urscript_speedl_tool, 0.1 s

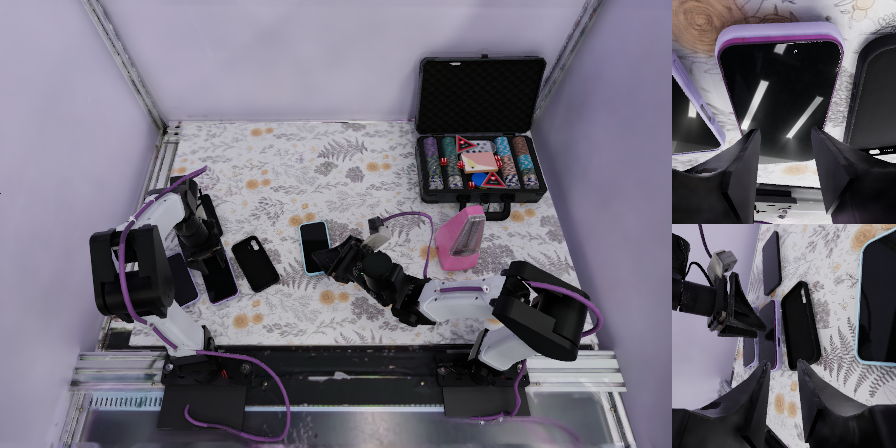R -42 823 393, -64 23 73, 53 82 20, 22. L -319 923 416, 4 100 1, 91 -4 41, 41. Camera 965, -1 87 50, 100 1 0

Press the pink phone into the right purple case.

speedl(in_tool([0.000, 0.000, 0.000, 0.00, 0.00, 0.00]), a=5) # right
rq_move(189) # right
speedl(in_tool([0.003, -0.003, 0.015, 0.00, 0.00, 0.00]), a=5) # left
rq_move(137) # left
